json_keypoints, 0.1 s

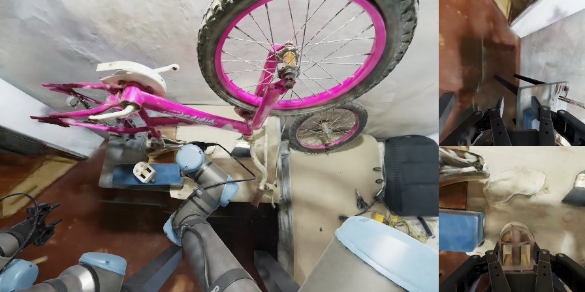R 466 70 90, 2 0 -100, 15 -99 0, 58. L 291 598 142, 47 2 -88, 88 4 47, 56. Camera 348 -30 923, 28 3 -96, 4 -100 -2
{"right": {"points": [463.8, 69.6, 209.7, 460.0, 108.4, 89.6, 471.7, 31.2, 89.7]}, "left": {"points": [234.9, 595.7, 247.9, 324.3, 599.2, 159.4, 257.6, 596.3, 124.1]}}

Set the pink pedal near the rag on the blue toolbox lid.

{"right": {"points": [462.9, 83.9, 220.7, 462.2, 102.6, 100.7, 467.6, 65.1, 100.8]}, "left": {"points": [234.8, 595.7, 247.8, 324.5, 599.1, 159.5, 257.3, 596.3, 123.9]}}
